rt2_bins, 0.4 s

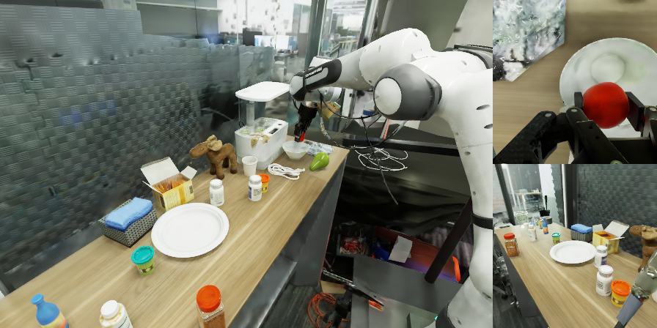R 521 -576 97, 18 -12 -98, 15 98 -9, 40. Camera 301 429 530, 37 -79 -49, -90 -43 0

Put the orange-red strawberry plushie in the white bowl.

0 130 136 120 128 128 128 254
